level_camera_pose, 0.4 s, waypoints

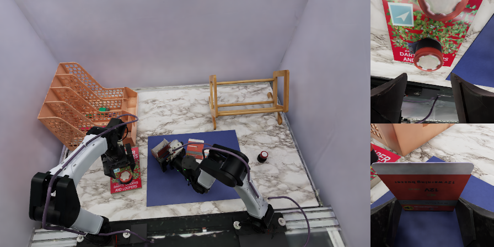R -110 897 445, -71 8 70, 71 0 71, 81. L -273 842 335, -2 100 3, 94 0 35, 69. Camera 934, -1 83 56, 100 2 0
R473724361429508570571500571081 L432711334498600503594500535069

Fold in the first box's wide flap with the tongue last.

R476726364435509575576501565070 L432711334498600503594500535070
